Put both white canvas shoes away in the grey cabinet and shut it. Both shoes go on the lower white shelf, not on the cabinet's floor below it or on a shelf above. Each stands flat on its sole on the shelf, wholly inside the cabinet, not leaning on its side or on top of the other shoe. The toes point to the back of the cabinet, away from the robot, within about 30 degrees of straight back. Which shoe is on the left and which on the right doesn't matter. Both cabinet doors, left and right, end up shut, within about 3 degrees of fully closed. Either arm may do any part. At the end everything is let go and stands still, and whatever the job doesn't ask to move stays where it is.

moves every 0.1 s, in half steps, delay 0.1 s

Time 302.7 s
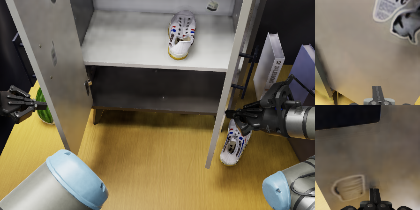C549 R546673392434550556565500576000 L420674400579550535540500408000

R426500535500520500500
R423500547500522500500
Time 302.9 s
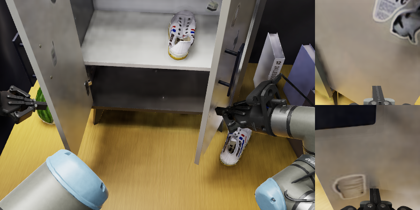C549 R539673395437550560569500572000 L420674400579550535540500408000

R423498555500524500500
R424496567500524500500
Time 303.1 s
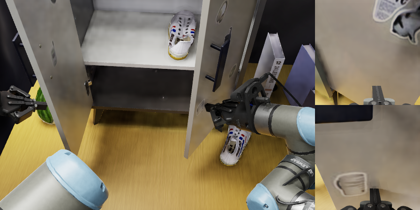C549 R533673399442550564574500567000 L420674400579550535540500408000

R428496573500524500500
R435496582502526500500
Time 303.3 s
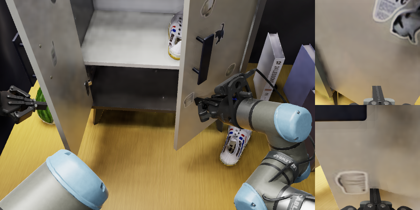C549 R526673405447551568579500561000 L420674400579550535540500408000

R443498588502526502500
R454498593500526502500
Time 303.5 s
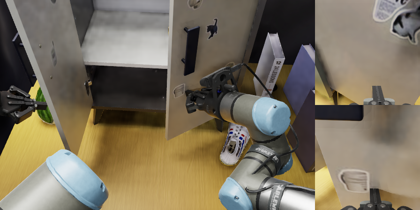C549 R520673413453550572584500555000 L420674400579550535540500408000

R462498597500524502500
R475496584500522500500
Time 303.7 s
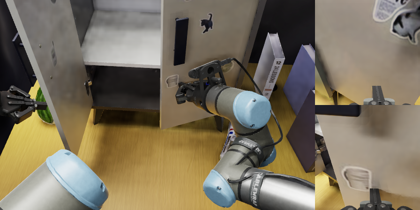C549 R515673423460550577589500546000 L420674400579550535540500408000

R486498569500518500500
R495496546500512500500
